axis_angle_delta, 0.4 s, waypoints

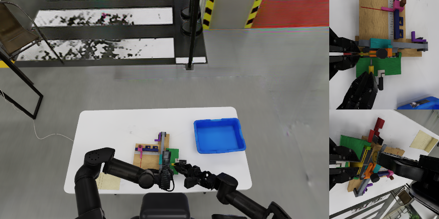R 355 -72 104, 47 71 -52, 79 -7 61, 12. L 323 -7 119, 36 2 -93, -5 -100 -4, 5. Camera 55 -30 1339, 49 2 -87, 1 -100 -2

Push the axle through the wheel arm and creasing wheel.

right position: 0.0 0.0 0.0; rotation: -0.35 -0.59 -0.72 0.1; gripper: 0.0
left position: 0.3 0.1 0.0; rotation: 0.60 -0.66 -0.46 0.4; gripper: 0.0
